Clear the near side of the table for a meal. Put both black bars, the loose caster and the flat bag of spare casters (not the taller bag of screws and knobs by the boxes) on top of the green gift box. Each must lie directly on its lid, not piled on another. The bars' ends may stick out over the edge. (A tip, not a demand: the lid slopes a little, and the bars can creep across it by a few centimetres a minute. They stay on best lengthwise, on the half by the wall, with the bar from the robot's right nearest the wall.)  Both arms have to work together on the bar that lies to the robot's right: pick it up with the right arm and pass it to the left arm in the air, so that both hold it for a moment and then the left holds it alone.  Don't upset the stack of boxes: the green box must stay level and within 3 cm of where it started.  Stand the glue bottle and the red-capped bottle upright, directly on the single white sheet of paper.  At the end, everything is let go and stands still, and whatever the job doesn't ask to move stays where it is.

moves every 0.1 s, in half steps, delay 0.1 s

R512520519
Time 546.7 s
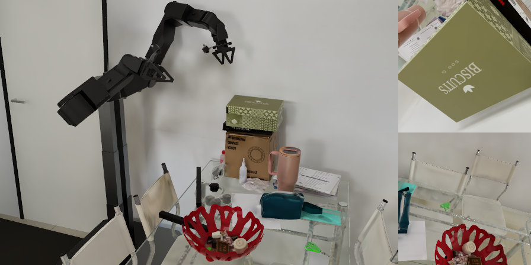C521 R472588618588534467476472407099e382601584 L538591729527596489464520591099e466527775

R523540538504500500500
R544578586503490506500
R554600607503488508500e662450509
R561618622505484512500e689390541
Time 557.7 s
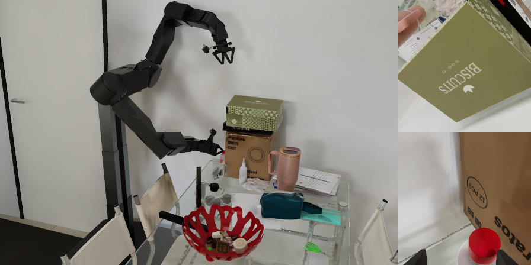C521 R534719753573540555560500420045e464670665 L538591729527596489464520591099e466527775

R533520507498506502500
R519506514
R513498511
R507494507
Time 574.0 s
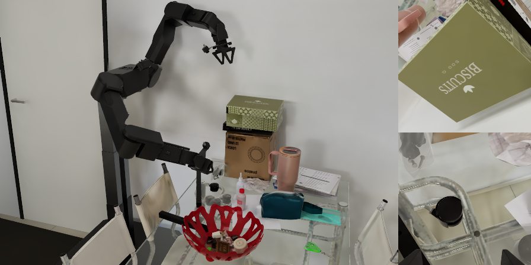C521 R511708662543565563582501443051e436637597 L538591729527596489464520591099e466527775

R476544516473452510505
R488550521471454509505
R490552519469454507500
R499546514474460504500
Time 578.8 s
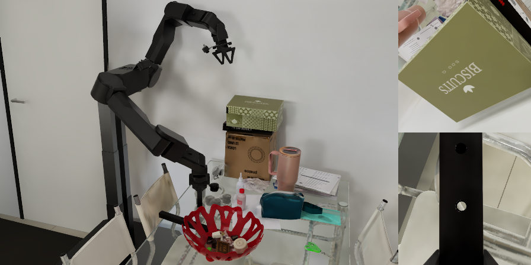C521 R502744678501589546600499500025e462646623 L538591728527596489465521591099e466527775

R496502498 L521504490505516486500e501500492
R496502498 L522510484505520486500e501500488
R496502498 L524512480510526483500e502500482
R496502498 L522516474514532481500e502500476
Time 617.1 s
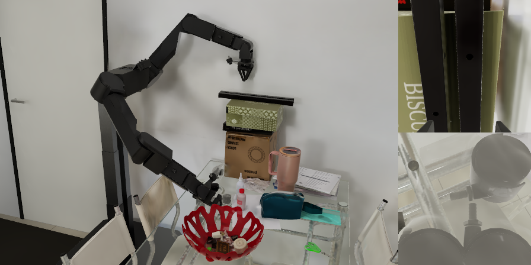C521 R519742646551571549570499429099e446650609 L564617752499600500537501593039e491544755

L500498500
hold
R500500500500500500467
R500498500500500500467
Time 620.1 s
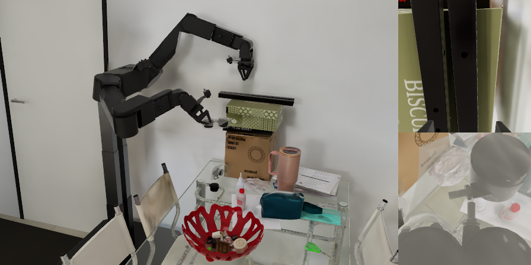C521 R512642660566572523533500406086e432612591 L564617752499600499537501593039e490544756

R591420603501508492490
R612444589501514492490
R621478581500516498490
R621494581500514500490
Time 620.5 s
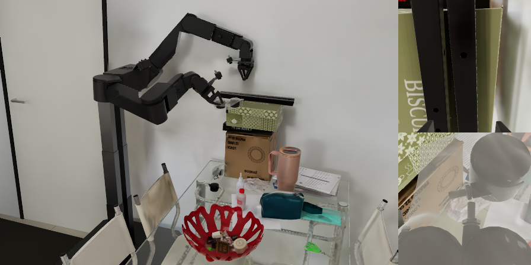C521 R529628681569569520528500404086e457605608 L564617752499600499537501593039e490544756

R621496579500516498490
R626492576500518496490
R624492576498516498490
R622492573498516498490
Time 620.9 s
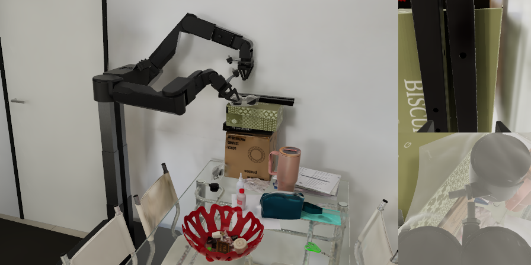C521 R550629699570569515520501402086e474603630 L564617752499600499537501593039e490544756

R603504556500516496490
R585520542500514498490
R552544523500510500490
R531556509500510500490
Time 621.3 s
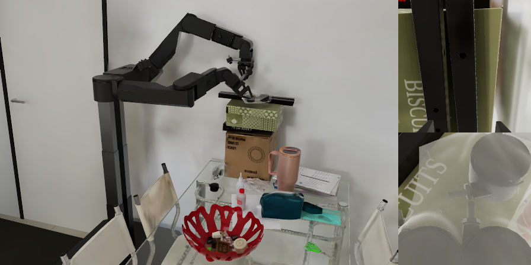C521 R568630712573568511515500401086e483602651 L564617752499600499537501593039e490544756

R513554511
R511532515
R509510515
R505504507
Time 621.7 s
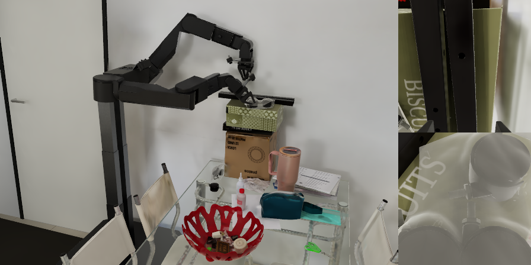C521 R571638714573568509512500401086e484606656 L564617752499600499537501593039e490544756

R502504502
R502504500
R502504502
R502504500
R502504502
R502504500
hold
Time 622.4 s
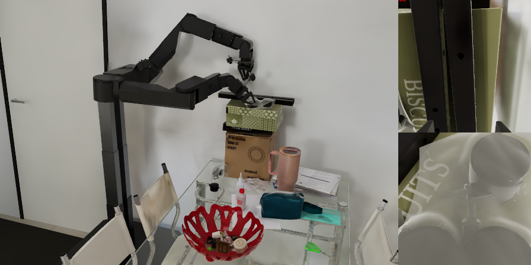C521 R571638715573568509512500401086e485606657 L564617752499600499537501593039e490544756

hold
hold
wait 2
R498502500500500500515
R498502500500500500515
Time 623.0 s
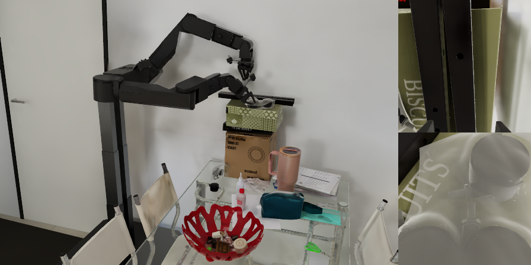C521 R571638715573568508512500401087e485607657 L564617752499600499537501593039e490544756

R498502500500498500512
R500494500
R500490498
R502492498
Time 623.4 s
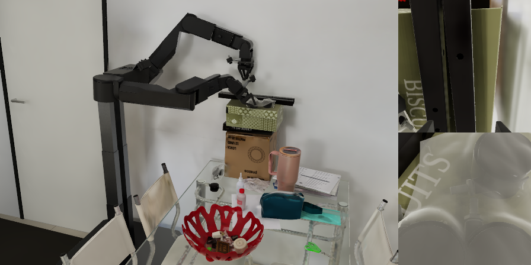C521 R571639715572568509512500401099e485607656 L564617752499600499537501593039e490544756

R502492498
R486468495
R470446495
R445422489
R428412479500500496500
R399440465500500498500
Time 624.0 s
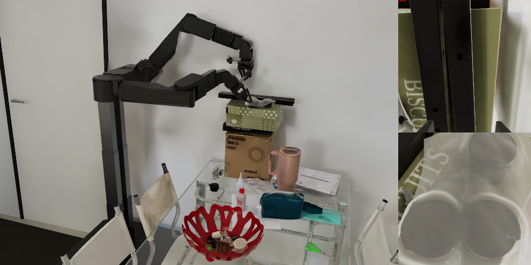C521 R564631713572570507510500400099e483602652 L564617752499600499537501593039e490544756

R375470459
R359488457498496500500
R359492455496498500500
R365510460496496498500
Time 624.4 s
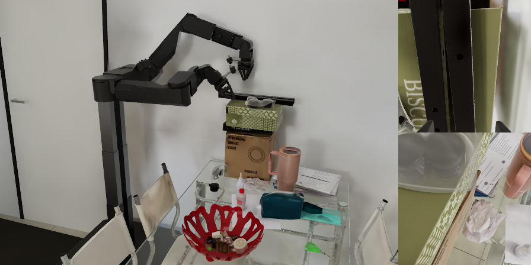C521 R541626703571571504504502400099e478597637 L564617752499600499537501593039e490544756

R369534458496498500500
R395586460497502506496
R422616473496500504500
R449652481499502510493
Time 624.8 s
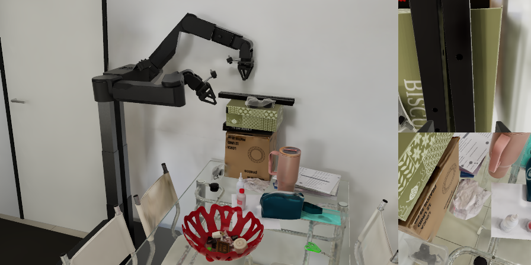C521 R521631694574567501501500400097e473599629 L564617752499600499537501593039e490544756

R462688480500508522500
R482664478499510512494
R490652477499512510500
R495648471499514506494
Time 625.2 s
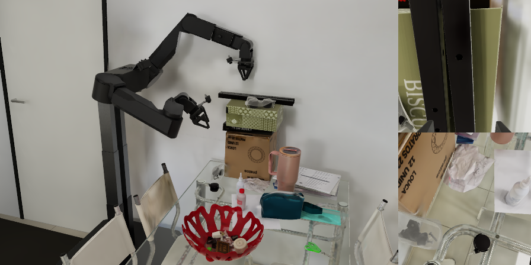C521 R514663693570572500498501400088e471631628 L564617752499600499537501593039e490544756

R488658473499514510500
R487658471499514510494
R493650469499514508500
R491652467501516510494
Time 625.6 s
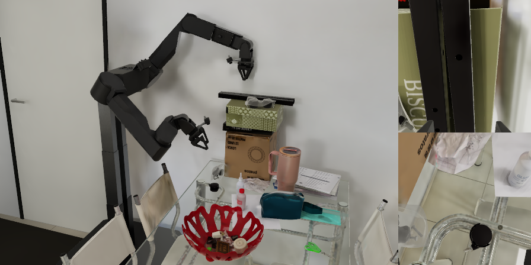C521 R512691691569572496494501400081e459657628 L564617752499600499537501593039e490544756

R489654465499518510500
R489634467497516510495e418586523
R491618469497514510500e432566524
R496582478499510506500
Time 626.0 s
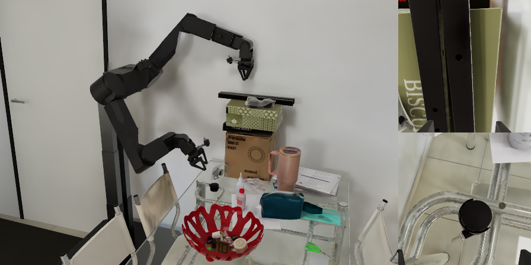C521 R511718687565575491487500401074e443676632 L564617752499600499537501593039e490544756

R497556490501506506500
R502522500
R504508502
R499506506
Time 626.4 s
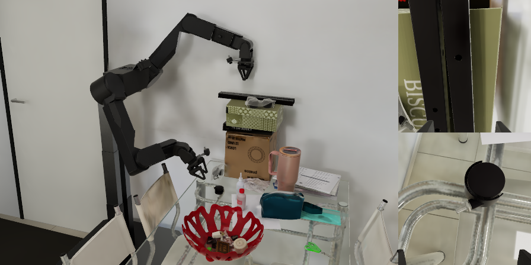C521 R510726684564576489484499401073e437681633 L564617752499600499537501593039e490544756

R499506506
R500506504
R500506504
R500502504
